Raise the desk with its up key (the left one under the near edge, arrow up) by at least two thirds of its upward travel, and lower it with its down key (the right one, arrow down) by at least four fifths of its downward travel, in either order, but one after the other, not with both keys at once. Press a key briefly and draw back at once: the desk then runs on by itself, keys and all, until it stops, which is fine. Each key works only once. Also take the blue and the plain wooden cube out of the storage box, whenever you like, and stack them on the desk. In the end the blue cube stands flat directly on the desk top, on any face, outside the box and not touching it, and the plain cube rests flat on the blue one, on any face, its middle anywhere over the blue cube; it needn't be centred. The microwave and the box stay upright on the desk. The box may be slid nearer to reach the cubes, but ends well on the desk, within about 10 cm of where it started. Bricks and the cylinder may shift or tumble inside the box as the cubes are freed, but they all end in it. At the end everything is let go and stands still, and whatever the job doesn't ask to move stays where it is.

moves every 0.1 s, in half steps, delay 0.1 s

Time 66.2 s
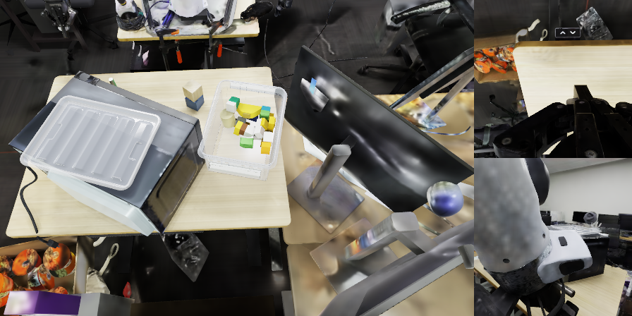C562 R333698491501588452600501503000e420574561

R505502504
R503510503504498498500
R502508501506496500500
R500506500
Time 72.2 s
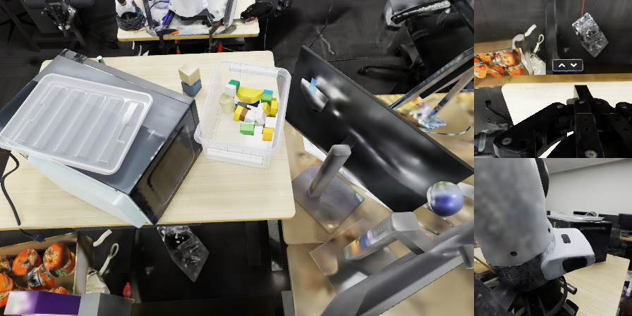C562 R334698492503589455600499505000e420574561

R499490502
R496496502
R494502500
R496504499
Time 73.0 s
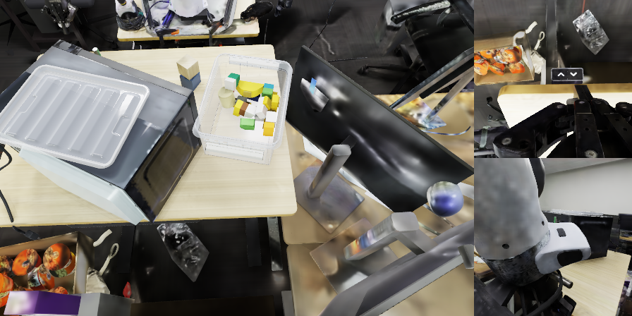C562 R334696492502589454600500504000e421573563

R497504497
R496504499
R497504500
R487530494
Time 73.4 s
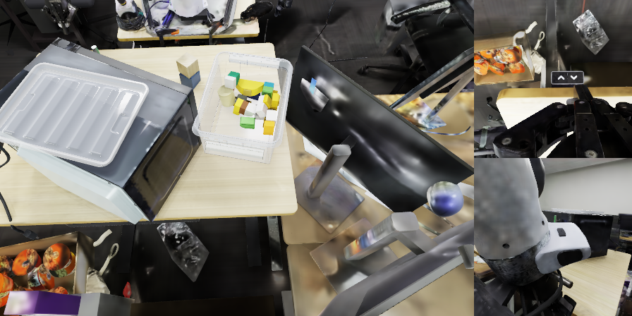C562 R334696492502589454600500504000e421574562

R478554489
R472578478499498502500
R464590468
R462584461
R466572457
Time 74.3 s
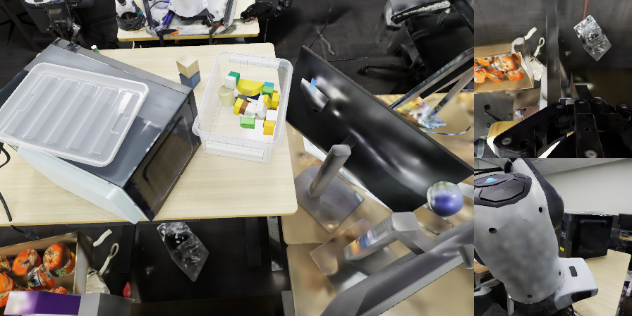C562 R332713487503590456600499504000e415581548

R483510480495498503500
R483512480493498502500
R484514478493498502500
R483516480495498503500
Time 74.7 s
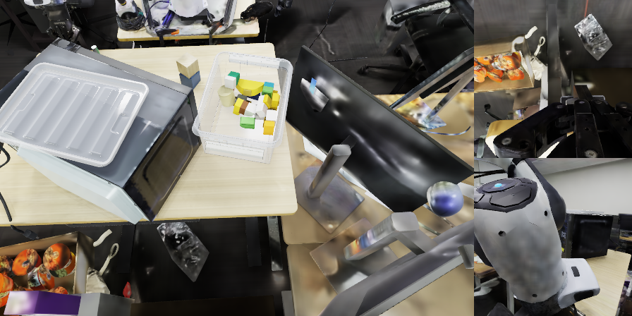C562 R332713485503590456600499504000e414581547

R483518480
R484518478
R485514481496498502500
R485512481494498500500
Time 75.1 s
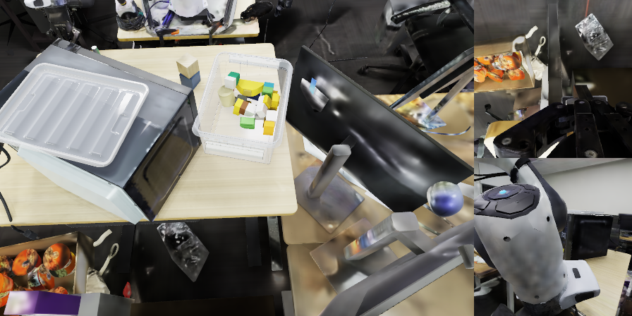C562 R332715484502590456600500504000e414582546

R485508484494498500500
R485506484493498502500
R495476514493498502500
R503446542493498502500
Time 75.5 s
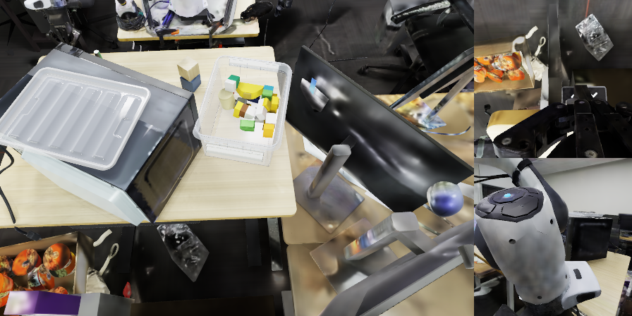C562 R331715483502590456600500504000e414582546

R513420570494498500540
R529396589494498500540
R543396585494498498540
R552404572491498495540
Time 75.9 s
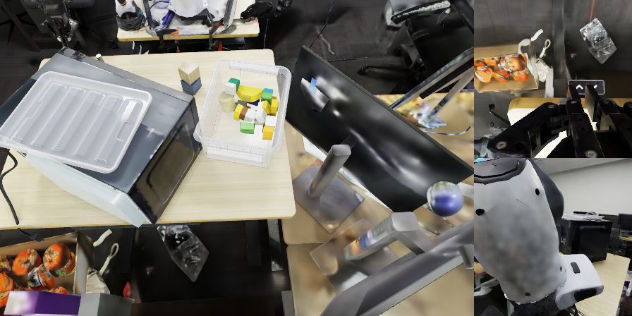C562 R329708491499590457600503504020e416579552

R550434546492498493540
R542462528495498493540
R532482515497498495533
R526494510498500493520
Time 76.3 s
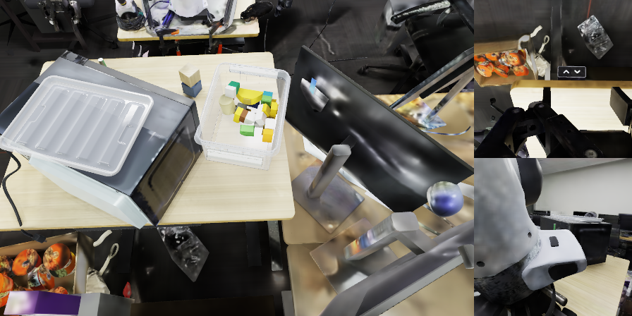C562 R332698498500589454600503505071e421573563

R520496507500500494508
R519494506
R516492506
R512490505
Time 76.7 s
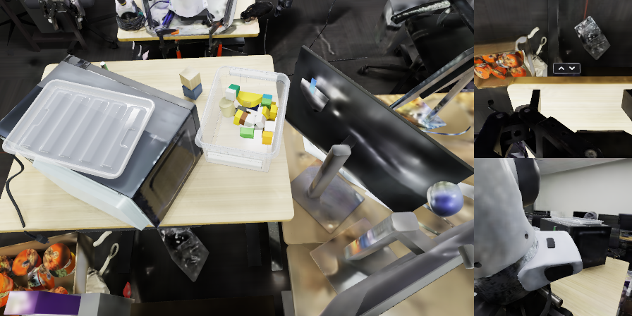C562 R334699498501589455600501505085e421573564

R507490504
R505492504
R500496503
hold
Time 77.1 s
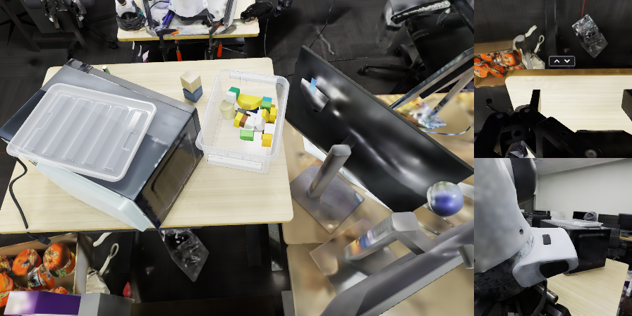C562 R335697499502589454600500505085e422573566

hold
hold
hold
hold
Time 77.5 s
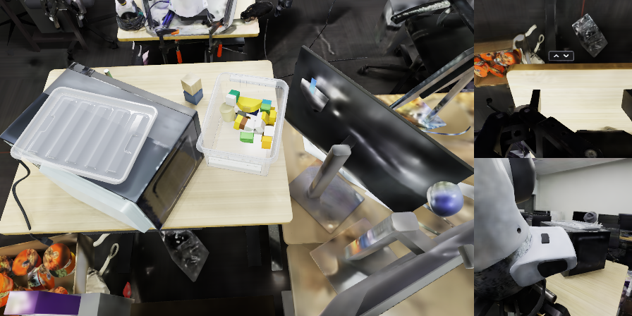C562 R335697499502589454600500505085e422572566

hold
hold
hold
hold
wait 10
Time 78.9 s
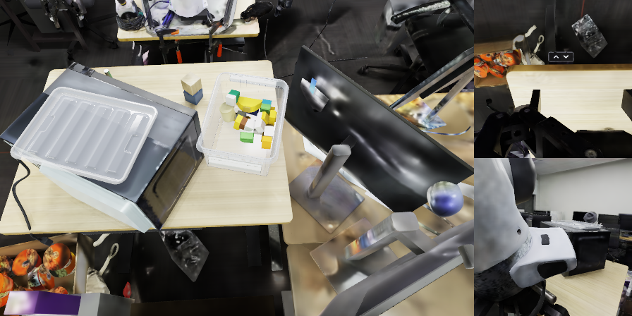C562 R335698499502589454600500505085e422572566

done
